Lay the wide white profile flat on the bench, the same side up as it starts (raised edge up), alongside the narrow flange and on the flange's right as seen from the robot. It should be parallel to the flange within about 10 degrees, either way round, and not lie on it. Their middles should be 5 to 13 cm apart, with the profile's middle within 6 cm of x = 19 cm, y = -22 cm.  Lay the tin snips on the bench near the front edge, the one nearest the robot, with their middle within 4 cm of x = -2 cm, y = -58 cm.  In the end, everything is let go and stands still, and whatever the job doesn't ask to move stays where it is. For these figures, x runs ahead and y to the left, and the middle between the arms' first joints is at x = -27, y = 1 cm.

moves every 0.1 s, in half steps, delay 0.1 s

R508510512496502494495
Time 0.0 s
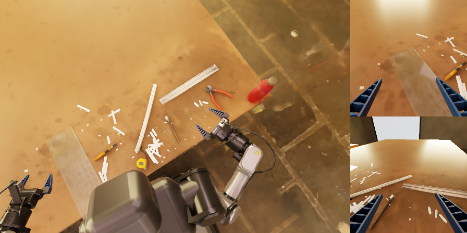C576 R534736312427525564566501575101e552722213 L342739243495557582600499507101e393714146

R517520523491502490495
R529534547485502482500e562472523
R541548562479506475500e578462537
R550564567471506468500
R553566575469506467500
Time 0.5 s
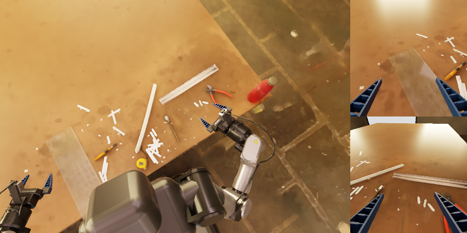C576 R543747324438548562571500571097e563717222 L342739243495557582600499507101e393714146

R552560583471504468500
R552560583471504468500
R553562586471506468500
R553562586471506468500e519450627
R545552579472506471500e504450623
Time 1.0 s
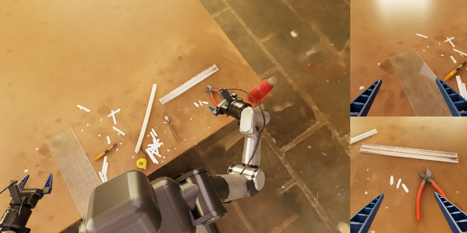C576 R558764345460579547575498567097e572708247 L342739243495557582600499507101e393714146

R543548569474504473500
R526532550483502483500
R515518535489502490500
R506508517495502496500
R500500506
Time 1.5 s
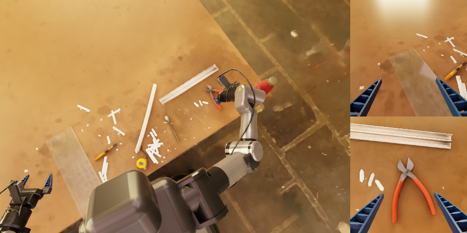C576 R565772356474590535576497565097e569701268 L342739243495557582600499507101e393714146

hold
hold
R495518507499500497500
R491536514497500497500
R484556513494498498500
R484564513
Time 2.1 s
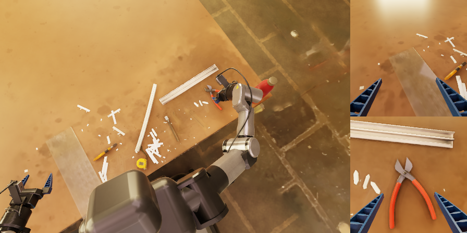C576 R564779358476591534576496565097e565701272 L342739243495557582600499507101e393714146

R486554508
R492538504
R497520501
R496512499
R498506499499500497460
